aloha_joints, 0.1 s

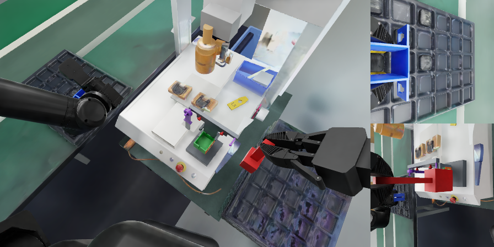R joints 61 -106 -110 -128 65 -73 -11, 324 -135 355, 27 63 -73, -92 39 -1, 10. L joints 54 133 23 -123 162 -59 72, 453 455 99, 22 68 -70, 95 -32 -1, 50. Camera 160 -9 711, 42 12 -90, 26 -96 0
[0.941, 2.322, 0.401, -2.138, 2.826, -1.033, 1.263, 0.53, 1.068, -1.846, -1.919, -2.238, 1.131, -1.275, -0.184, 0.11]

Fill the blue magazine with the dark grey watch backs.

[0.961, 2.322, 0.404, -2.138, 2.820, -1.047, 1.246, 0.40, 1.068, -1.846, -1.919, -2.238, 1.131, -1.275, -0.184, 0.00]
